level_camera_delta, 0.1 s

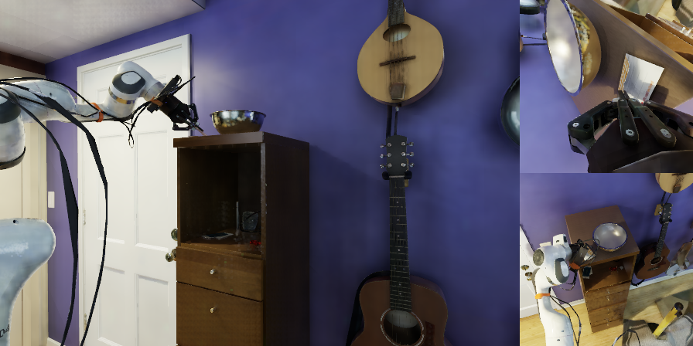R -224 -161 1105, 77 63 12, -64 77 0, 1. Camera 253, 0 0 100, 100 0 0

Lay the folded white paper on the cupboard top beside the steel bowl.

R491501502501497503499
